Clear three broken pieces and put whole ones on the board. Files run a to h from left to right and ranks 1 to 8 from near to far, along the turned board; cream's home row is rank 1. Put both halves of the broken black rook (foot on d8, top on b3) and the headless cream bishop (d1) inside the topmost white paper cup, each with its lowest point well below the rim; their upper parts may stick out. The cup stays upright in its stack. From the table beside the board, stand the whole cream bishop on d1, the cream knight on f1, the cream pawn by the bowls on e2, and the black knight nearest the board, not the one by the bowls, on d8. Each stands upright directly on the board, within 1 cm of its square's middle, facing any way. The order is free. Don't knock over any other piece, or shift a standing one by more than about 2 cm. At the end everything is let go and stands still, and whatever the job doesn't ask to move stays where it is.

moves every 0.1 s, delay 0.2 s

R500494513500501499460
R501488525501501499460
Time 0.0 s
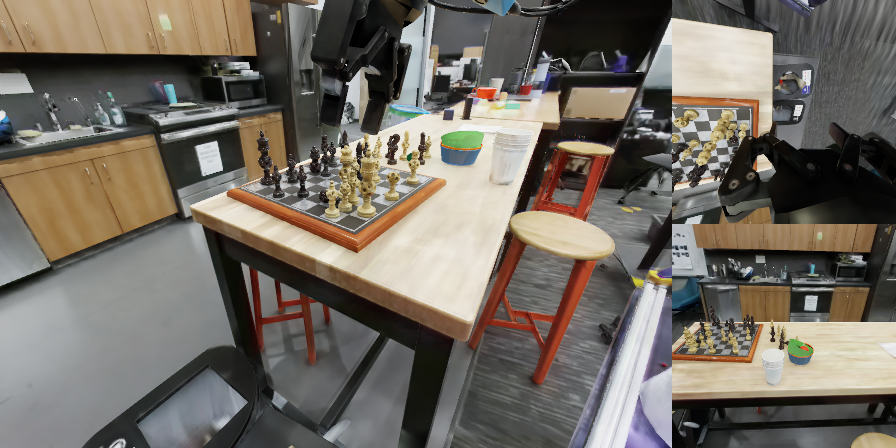C529 R499521329474595485449473418088e618432281

R501484538501502498463
R502482546501503496473
R502483550501503495483
R501485551501502494493
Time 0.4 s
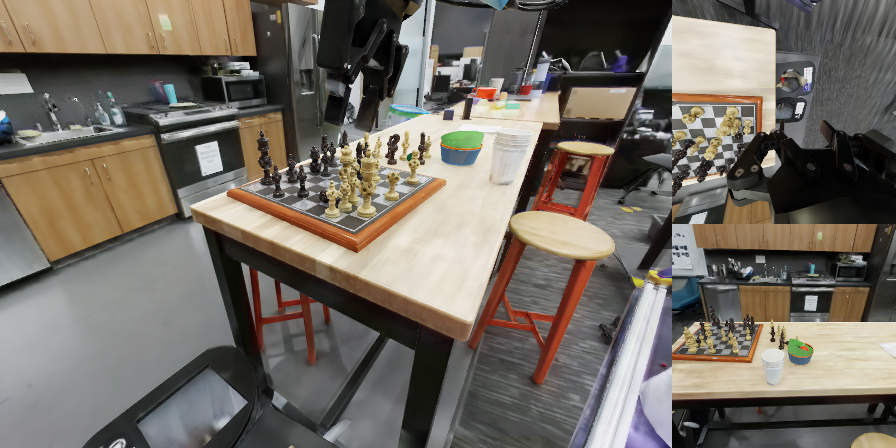C529 R499518336473595486447473420055e617431282

R501486551502502493500
R500487551502502493500
R500487551502503493500
R501487551502503493500
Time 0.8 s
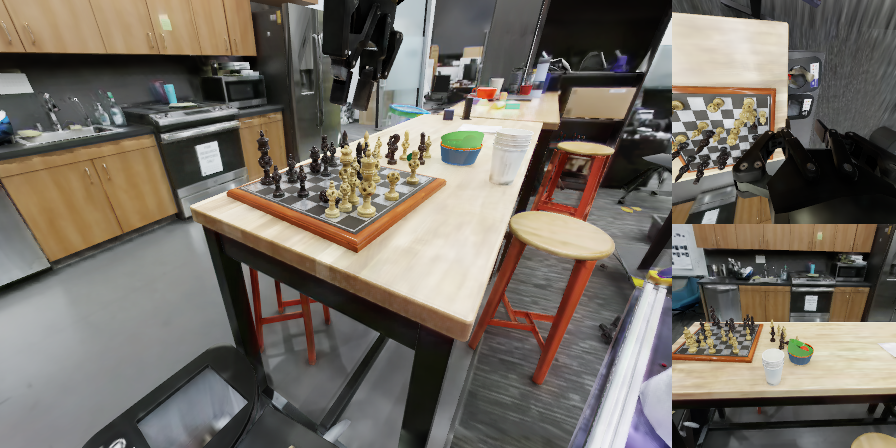C529 R500514349476597489442477422048e611430286

R501488552501504492500
R501488552501504492500
R501488552501505492500
R501488552502505492500
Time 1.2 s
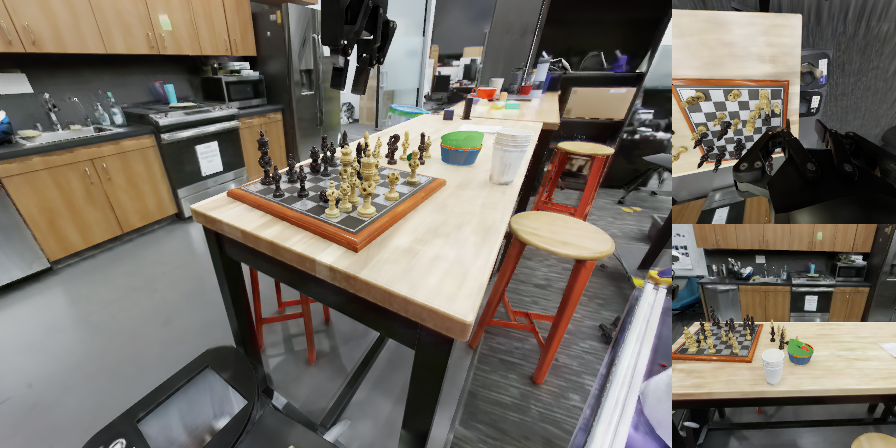C529 R500511362481598491439481423048e605429291

R501489552502505492500
R501489552502506492500
R501489552502506492500
R501489552501506492500
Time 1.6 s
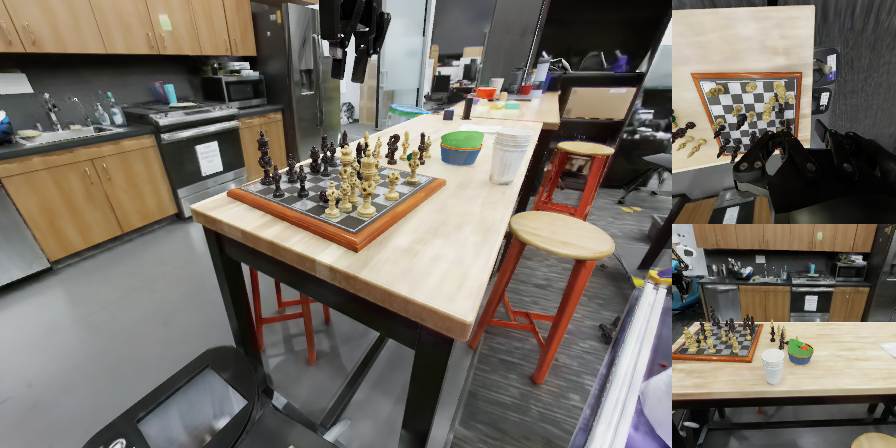C529 R501508376485599494434486426048e598429297

R500489552501506492500
R500488553501506492500
R500489553502505492500
R500489553502505493500
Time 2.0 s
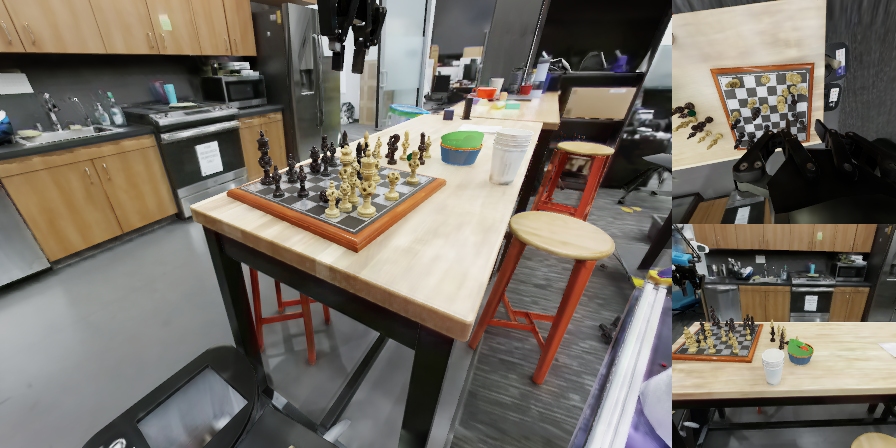C529 R501506389490599496430490429048e591431304

R500490550502505493500
R501490545501505494500
R501491539501504494500
R501493529501503495500
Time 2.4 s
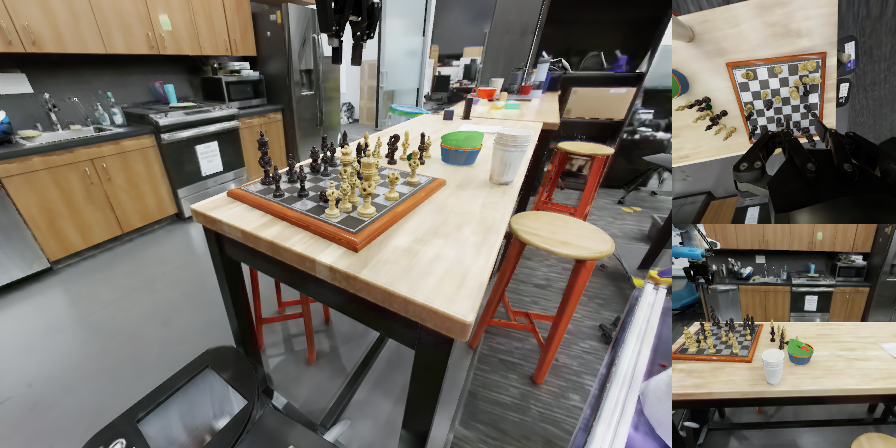C529 R501503402494600498427495432048e584433311

R501494524501502496500
R501494521500502496500
R502494520500502496500
R502494519501502496500
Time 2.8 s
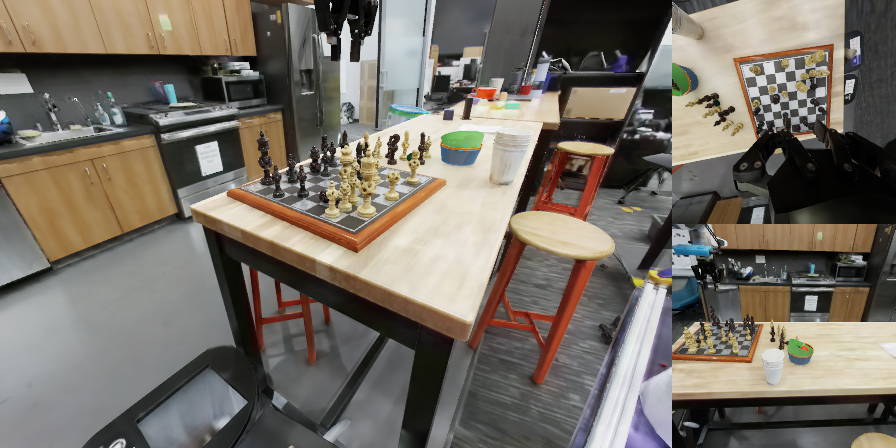C529 R501502409496600499426496433048e580436316

R502495518501502496500
R503495517501502497500
R503495516500502497500
R504496515500502497500
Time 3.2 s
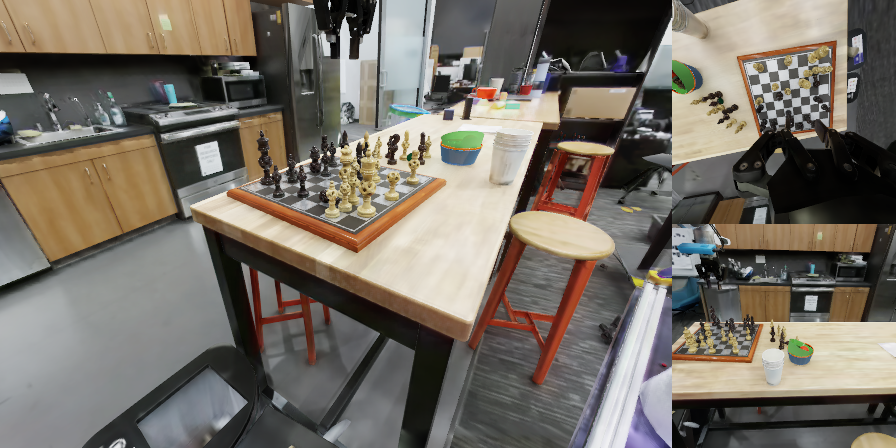C529 R501501413497600499425497434048e578437319

R503496512500501497500
R502497509
R502498507
R503498506
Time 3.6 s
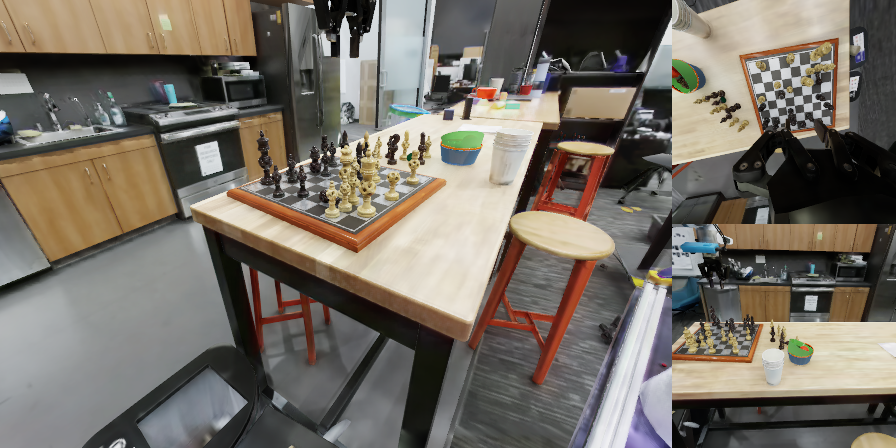C529 R501501415498600499424498435048e577438320

R503498505
R503498505
R502499503
R501499502
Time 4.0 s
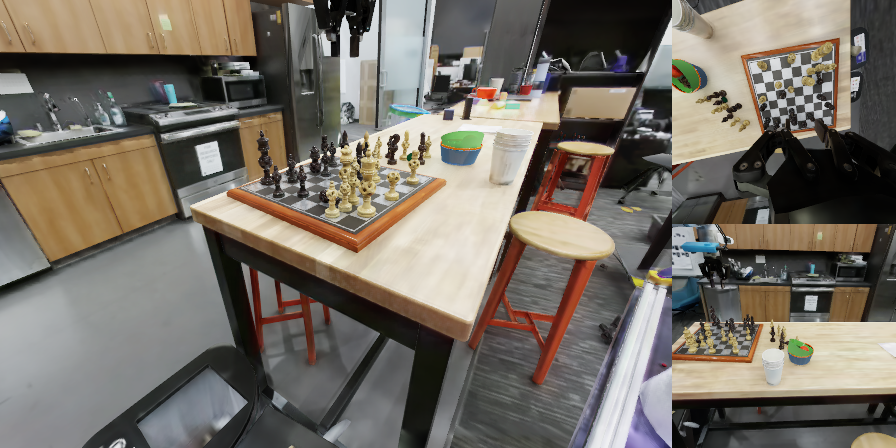C529 R502500416499600499424499435048e576439321

hold
hold
hold
hold
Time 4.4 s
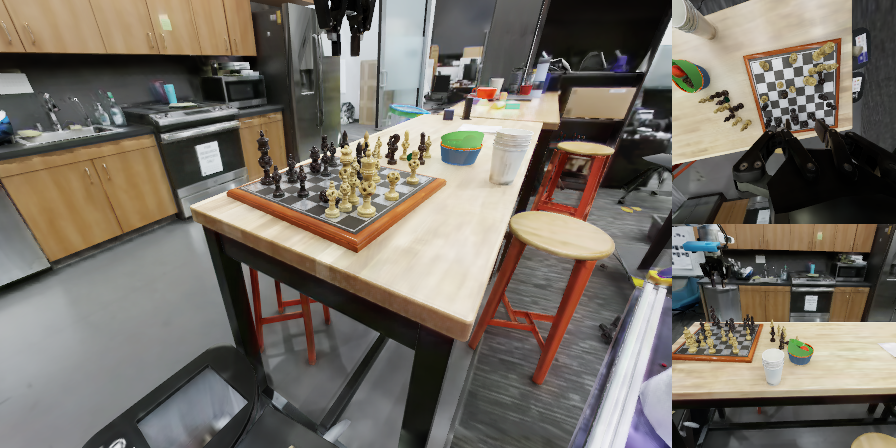C529 R502500417500600499424500435048e576439322

R491511502501506500491
R482521505502512500491
R474530507504517501493
R467535510505519501500
R465537510506521501500
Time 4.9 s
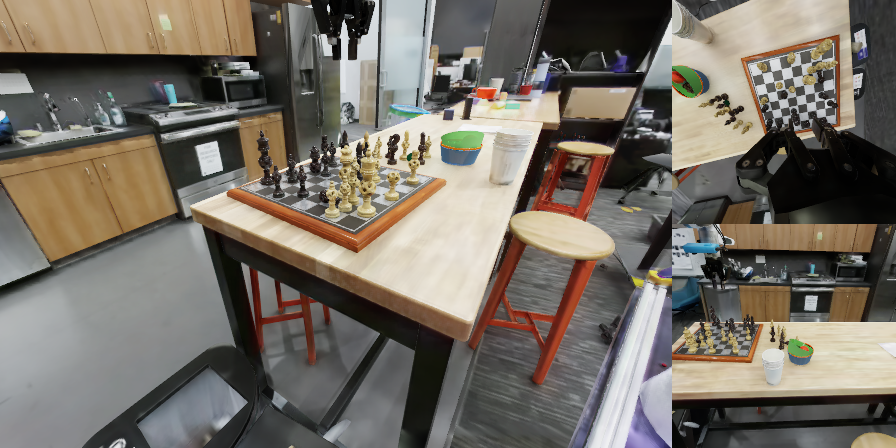C529 R500504417501600500418500442039e574440323

R465536510506523502500
R467534510506524502500
R468532510506525502500
R469531511506525502500
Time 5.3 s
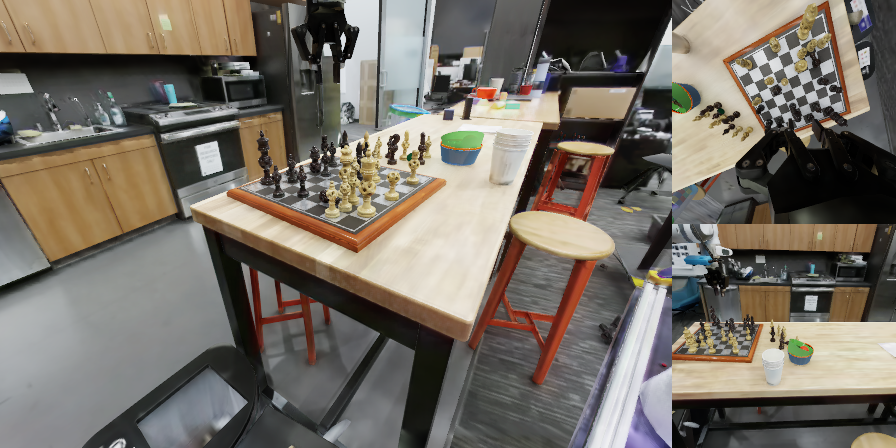C529 R490515420501600503407502462039e569444326

R469531512507525502500
R469531513507525501500
R469532513507525501500
R468533513507525501500
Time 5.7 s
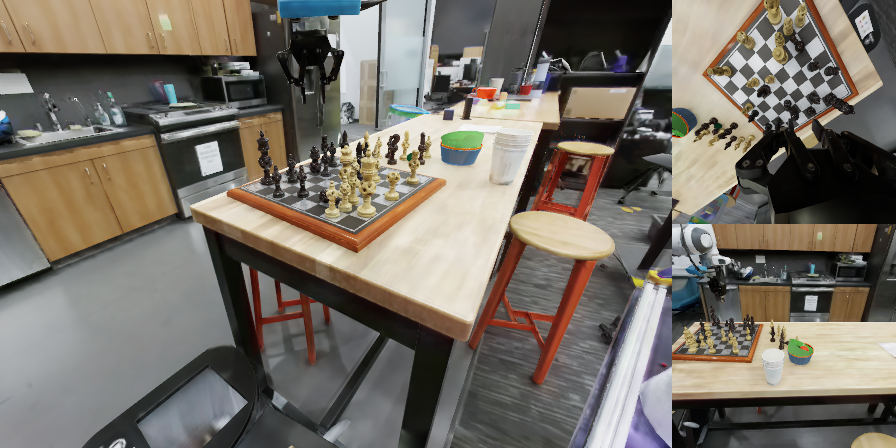C529 R482524422502600508401503487039e563448328

R469532514507525502500
R476523512505518502500
R478521511505515502500
R480518511505513502500
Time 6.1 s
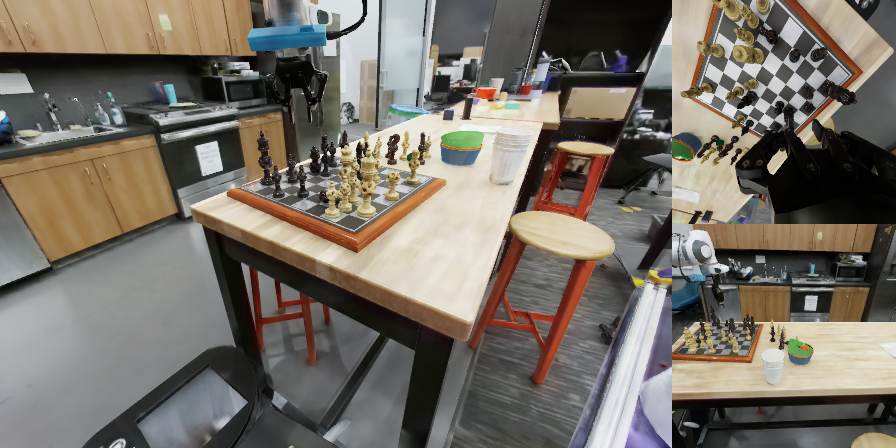C529 R475534424504599511401503512039e557454330

R481516510505512501500
R483515509504510501500
R485513508504508501500
R488511507503507501500
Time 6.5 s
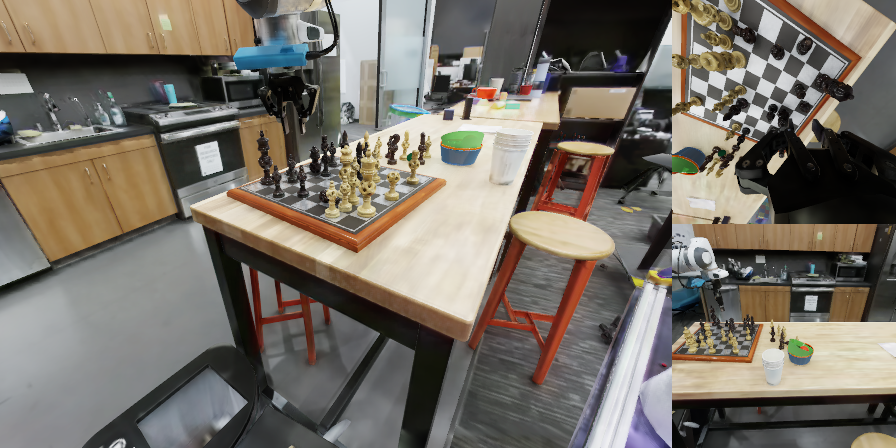C529 R471540426505599513403502524039e552459332

R490509506503505501500
R490509506503505501500
R491508505503504501500
R490509505503504501500
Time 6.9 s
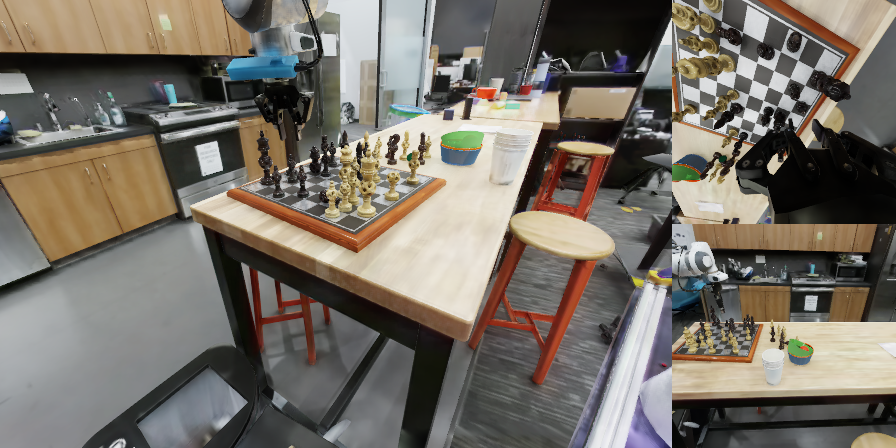C529 R469543428506599514405502530039e550462333

R491507504503504502500
R492505504502502502500
R494502503
R495501503
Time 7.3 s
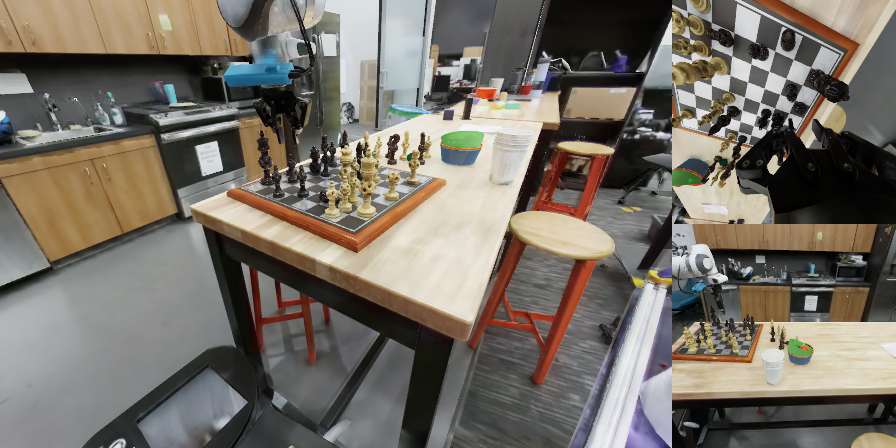C529 R468545428507599514406502533039e549464334

R495500502
R495500502
R495501501
R496501499
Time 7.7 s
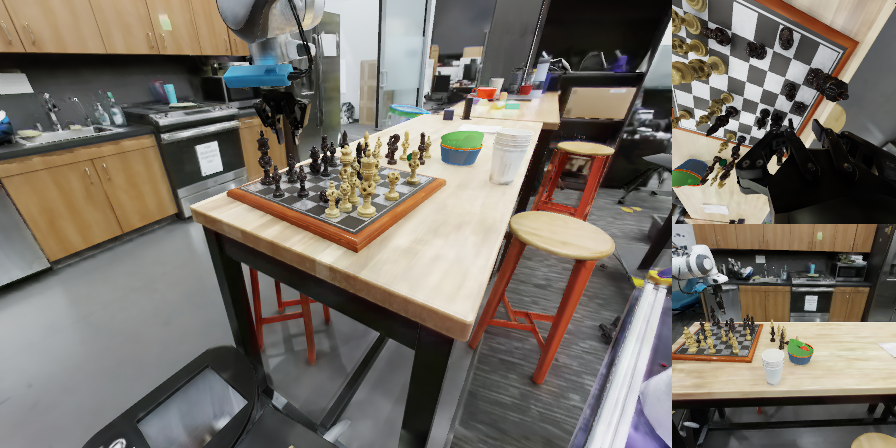C529 R467545429506599515406501533039e548465334

R498501499
R499501498
hold
hold
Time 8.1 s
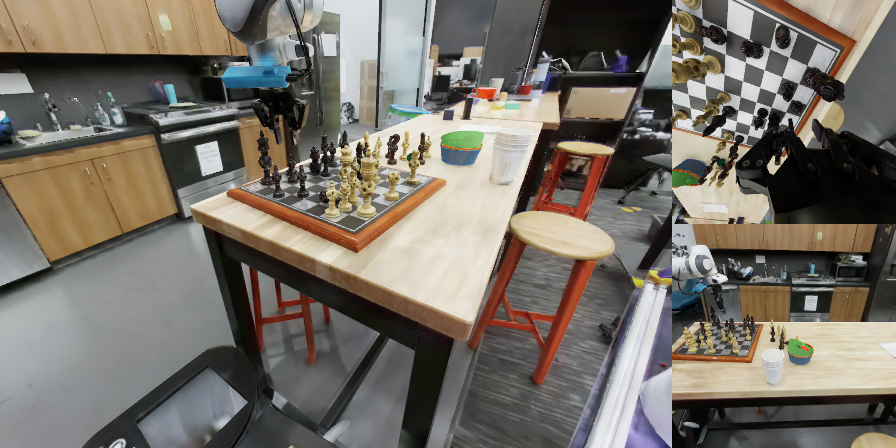C529 R466545429506598517406500533039e548465334

hold
hold
hold
R501512501
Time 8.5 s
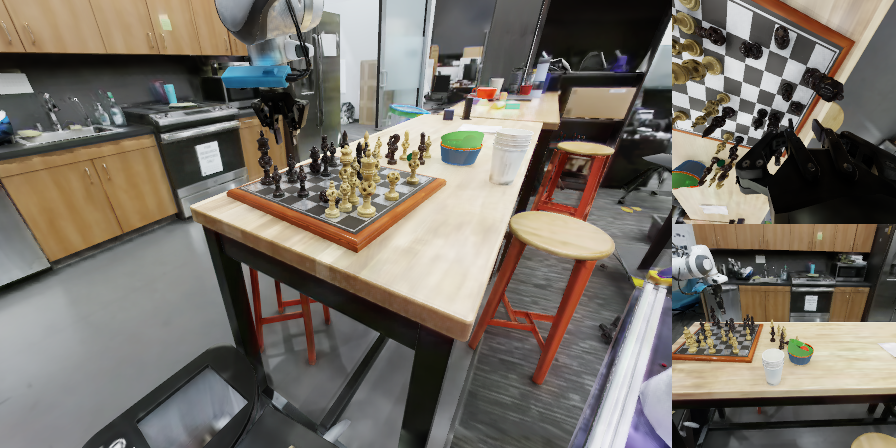C529 R466545429505599516406500534039e548465334

R501522503
R501525503
R501526504
R501522504
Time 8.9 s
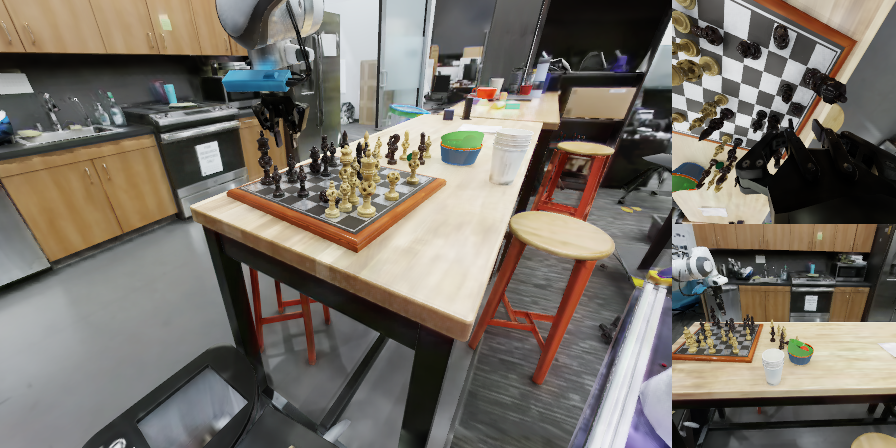C529 R466549429505599516406500534039e547466334

R502518504
R502514503
R502511502
R502510502
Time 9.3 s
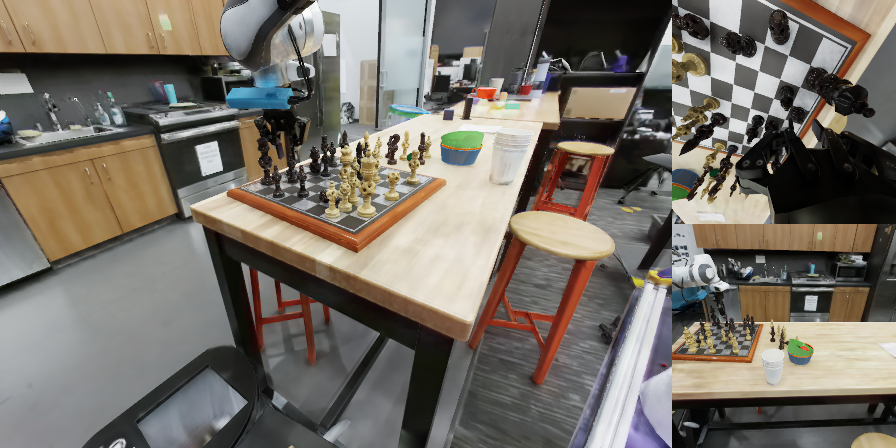C529 R466556430506599516406500534039e546468335

R502509502
R502510503
R502510503
R502508502
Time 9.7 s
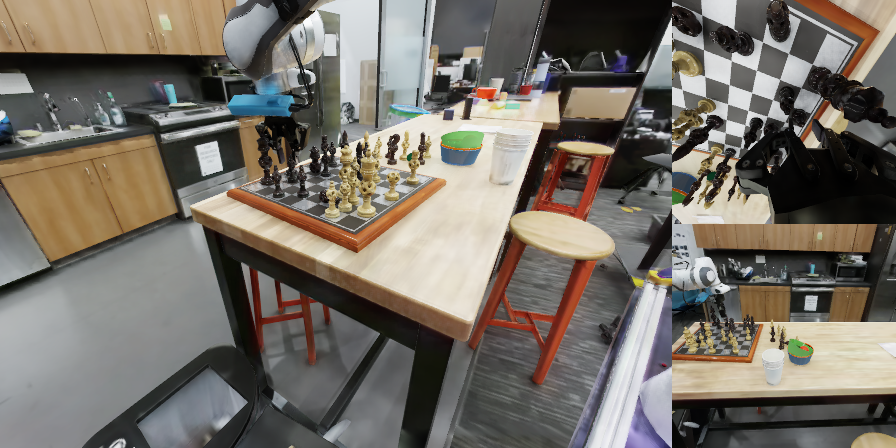C529 R467558431506598516406500534039e546469335

R502505502
R502502501
hold
hold
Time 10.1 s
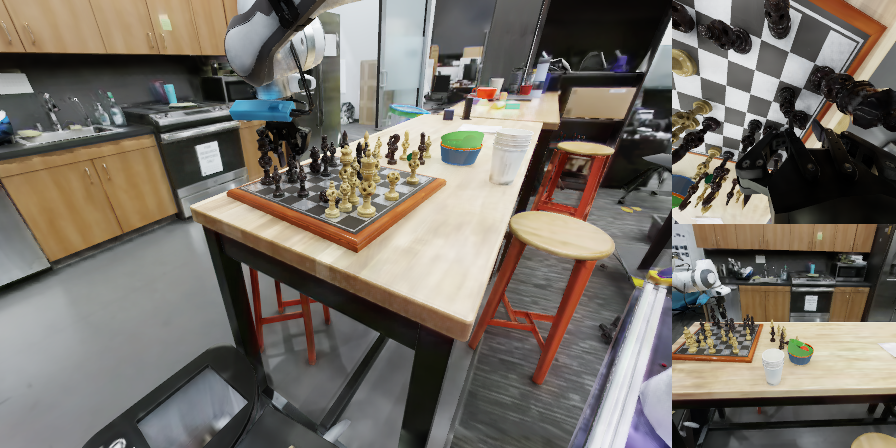C529 R467560431506598516406500534039e545470336

hold
hold
R500501500500500500461
R500500499500500500461
R499500498500499500464
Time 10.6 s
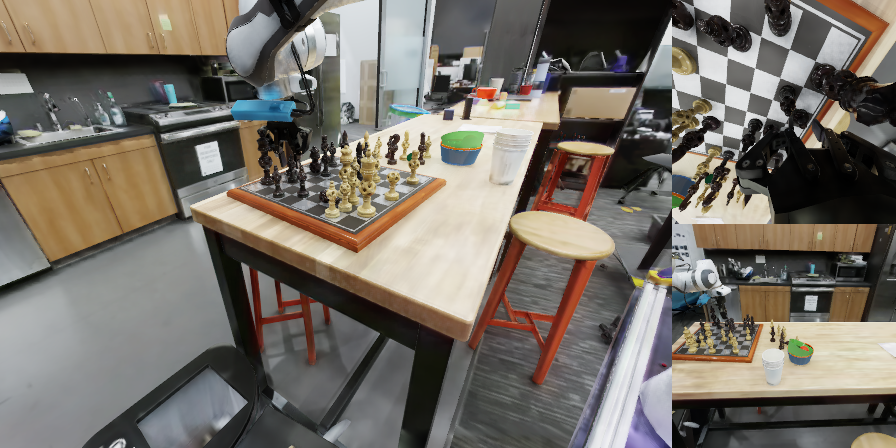C529 R467560432506598516406500534036e546470336

R499500498500499500475
R499500498500500500485
R500500499500500500487
R500500499500500500487
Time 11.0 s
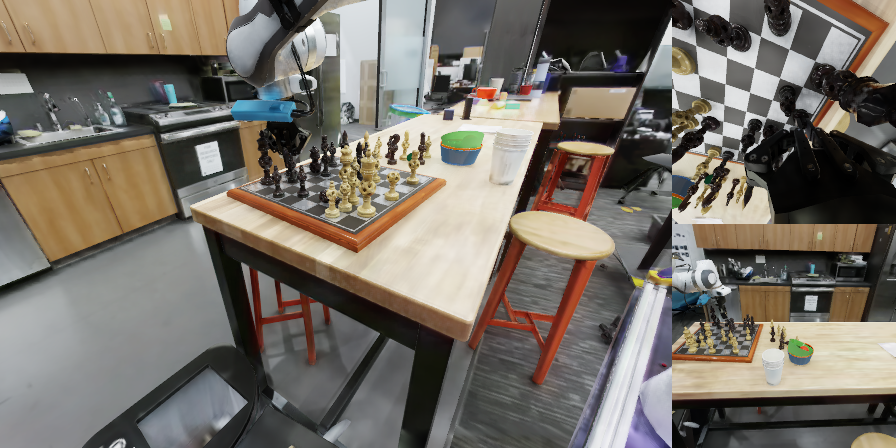C529 R467561432506598516406500534013e546470336

R500500499500500500487
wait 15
R501488499
R500477497
R502463494
R505453491
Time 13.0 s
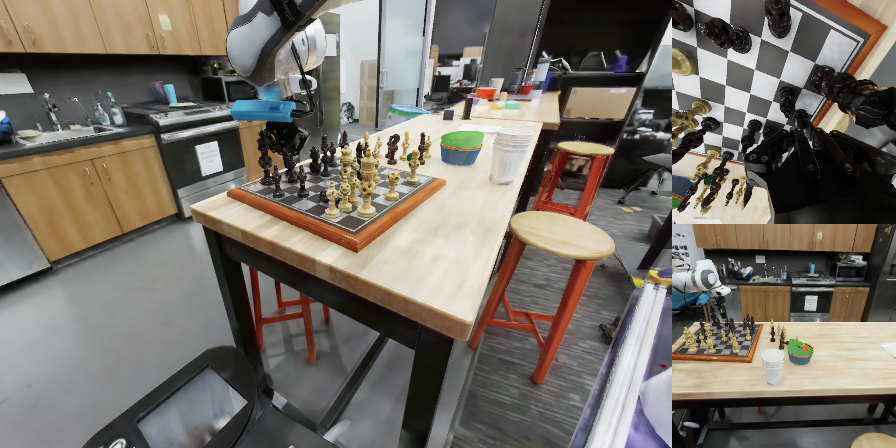C529 R467560431505598517406499533013e546468335

R513450489
R521452487
R530459487499499498490
R537464487
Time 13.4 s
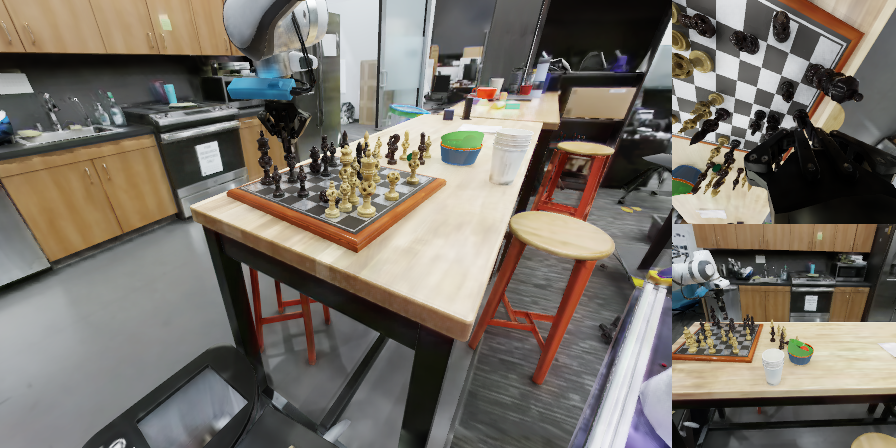C529 R468547430504598517406498534013e550463333

R544469488498498498490
R548472489498498498490
R551475490
R551477491
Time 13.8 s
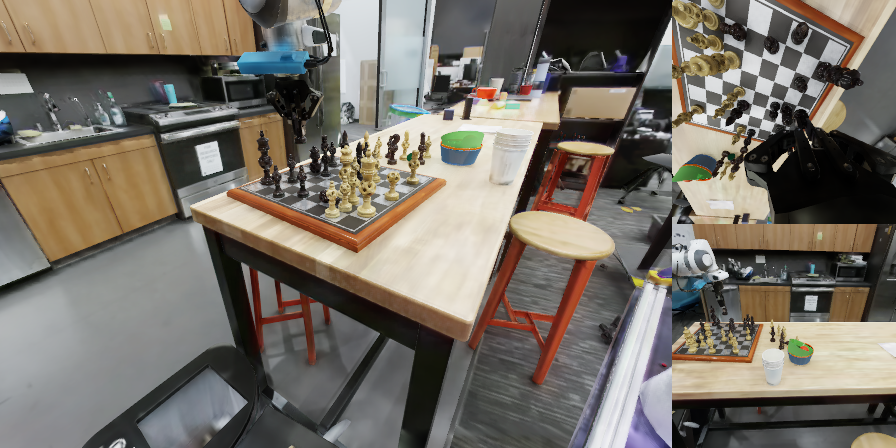C529 R478538428505598517406499534013e556454329

R551480492
R550481494
R549483495501497501490
R549484496501497501490
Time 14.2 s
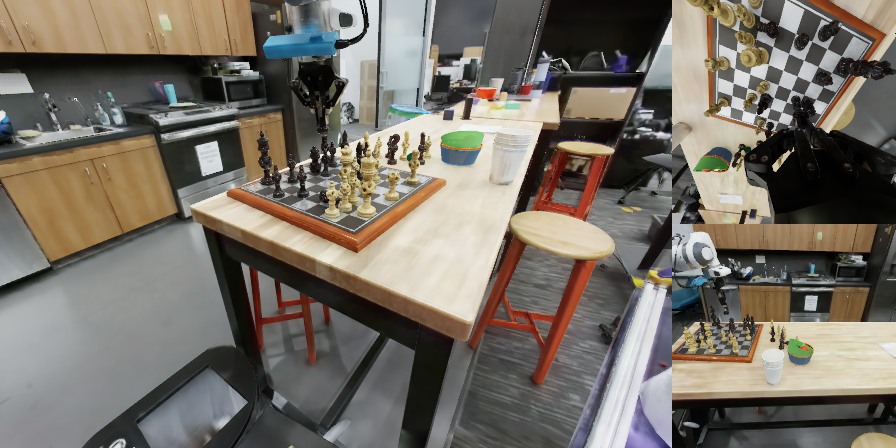C529 R492532426507599515406501534013e565445324

R550485496501497502490
R550485497
R550486498
R550486499
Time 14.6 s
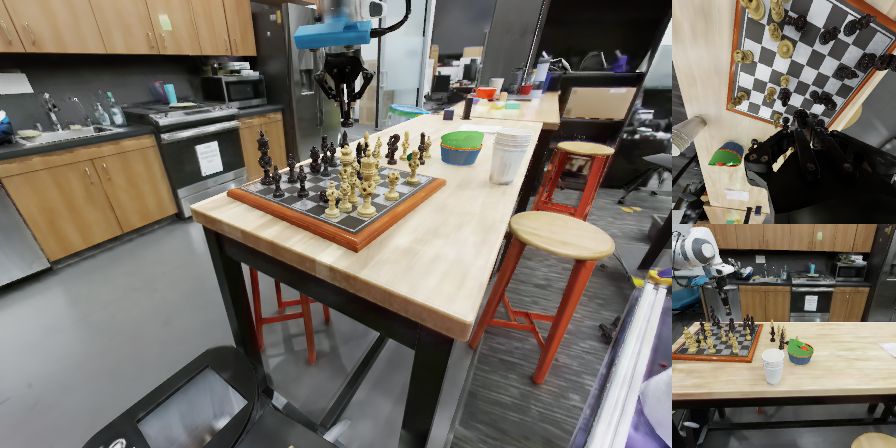C529 R507529424507599516405501532013e574439320

R549487499501498501490
R549487500
R549488500501498502490
R549488501501498502490
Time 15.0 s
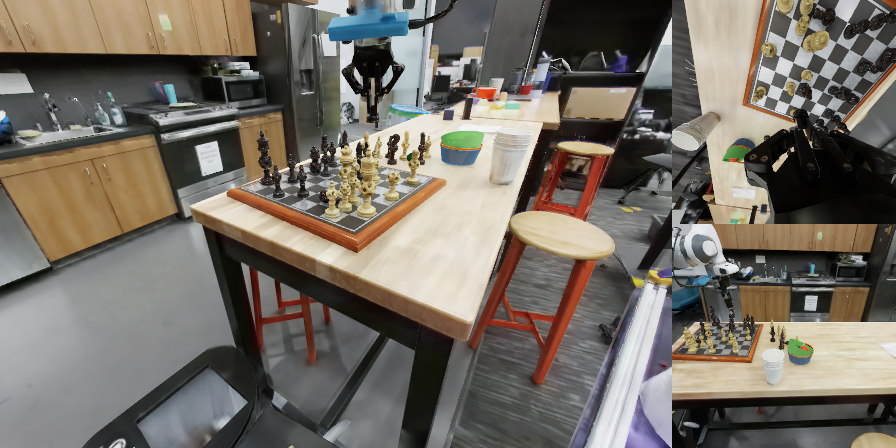C529 R521527423507599516405502531013e583435315

R550489502501498502490
R550489502501498502490
R549490502501498502490
R549490503501498502490
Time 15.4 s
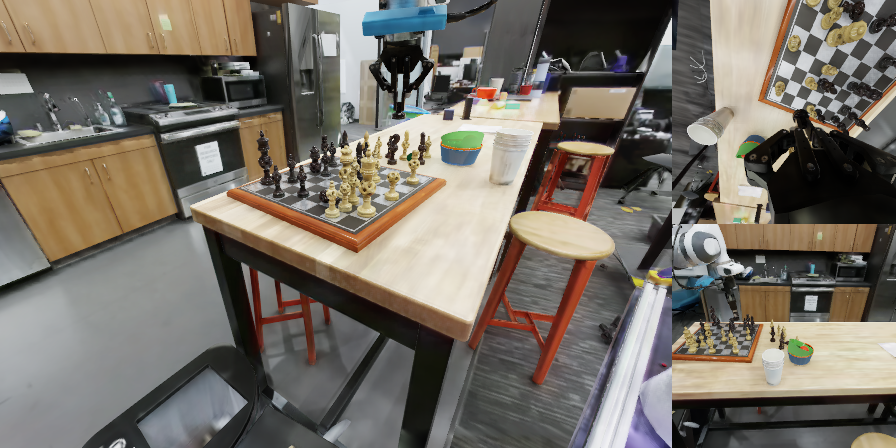C529 R536525422507599515405502530013e591432311

R549490503501498502490
R549490504501498502490
R550491504502498502490
R550491504502498502490
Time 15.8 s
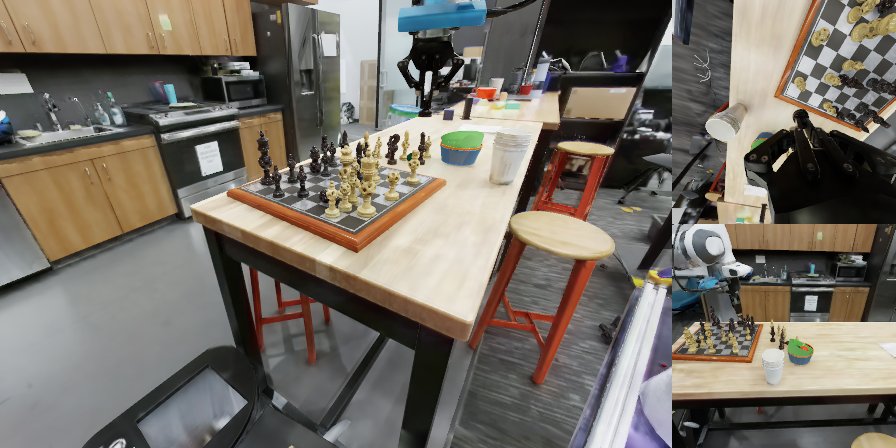C529 R550524421507599515404502529013e598430306

R550492504502499502490
R550492504
R550492505501499502490
R550492505501498502490
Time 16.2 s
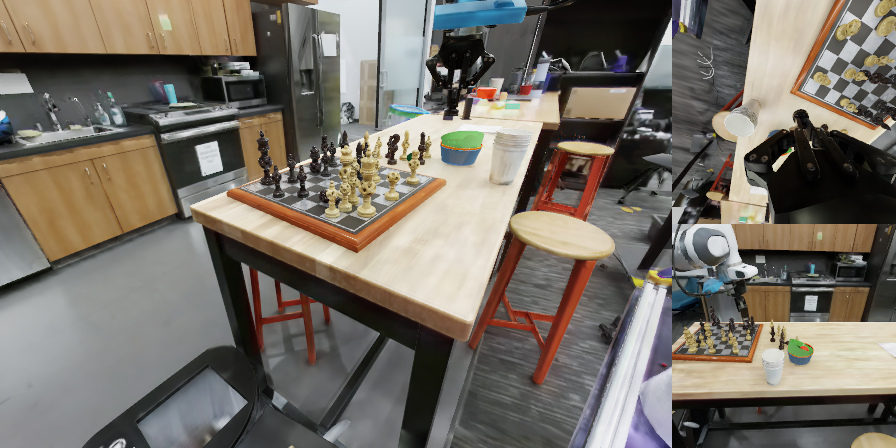C529 R564524420506599515404502528013e604430302

R551493506501498502490
R551494506502499502490
R550495507502499502490
R546495507
